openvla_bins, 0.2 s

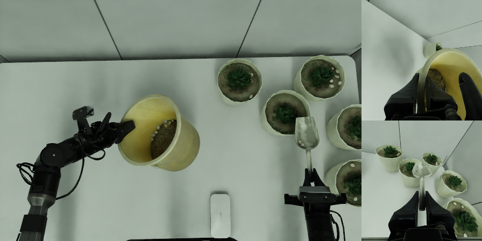R 338 140 937, 10 -75 65, 98 -6 -21, 11. L -139 13 949, 70 -34 63, 62 -15 -77, 11. Camera 1146, 0 -16 -99

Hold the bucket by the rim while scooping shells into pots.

128 128 128 128 128 128 0 128 128 128 128 128 128 0
